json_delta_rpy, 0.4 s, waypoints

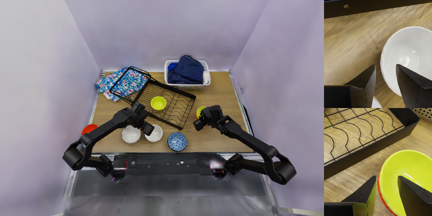R 296 -215 125, 65 27 -71, 50 -86 12, 24. L 240 148 111, 20 -35 -91, -61 -77 16, 23. Camera -122 50 957, 50 -1 -87, -1 -100 1

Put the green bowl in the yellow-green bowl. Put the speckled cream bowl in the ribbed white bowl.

{"right": {"position": {"x": 11.6, "y": 9.2, "z": -43.5}, "rotation": {"roll": -0.5, "pitch": 0.3, "yaw": -0.1}}, "left": {"position": {"x": 4.2, "y": -7.2, "z": -44.0}, "rotation": {"roll": -0.2, "pitch": 0.4, "yaw": -0.4}, "grip": 0.28}}
